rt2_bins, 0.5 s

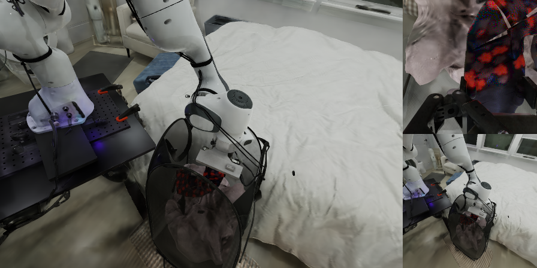R 326 -508 89, -2 2 -100, -48 88 3, 68. Camera -7 -753 722, 47 49 -73, 78 -62 8

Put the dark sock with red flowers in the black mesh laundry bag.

0 128 128 113 128 129 129 175
